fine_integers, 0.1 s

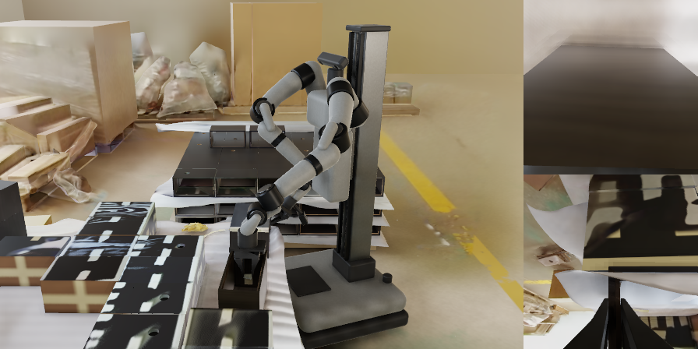R 258 50 39, 56 -23 -80, 38 93 0, 9. L 469 432 80, 1 3 -100, -92 40 0, 23. Camera 852 1648 851, -31 -89 -34, -94 33 0
25756,4963,3851,4823,24521,-1586,946,46879,43174,7972,-17134,26041,267,2318

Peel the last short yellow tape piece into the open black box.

25750,4973,3850,4803,24528,-1575,0,46752,43220,7668,-17153,26029,241,1930
